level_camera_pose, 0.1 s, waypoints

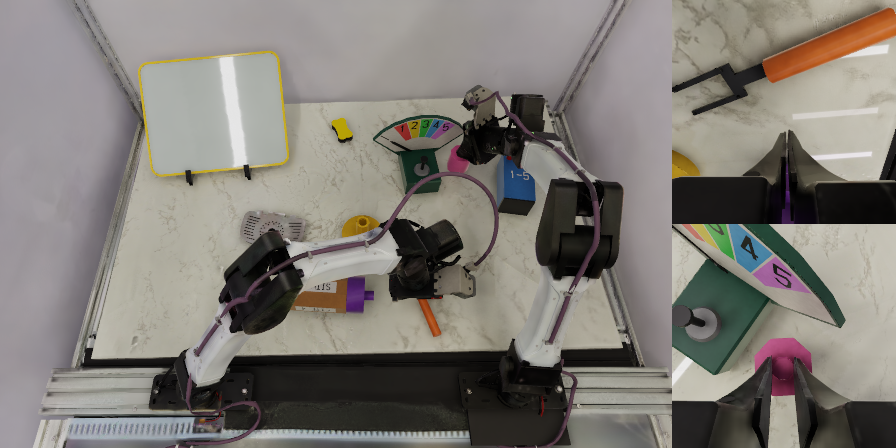R 272 859 688, -51 58 63, 77 -1 64, 16. L 114 917 350, 25 97 -1, -8 1 -100, 0. Camera 963, -3 87 50, 100 3 0
R568715422449558563577499564016 L528729337525597499492501400000

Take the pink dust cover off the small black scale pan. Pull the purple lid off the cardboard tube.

R565718423450556566579498562000 L528729338524597499493501400000
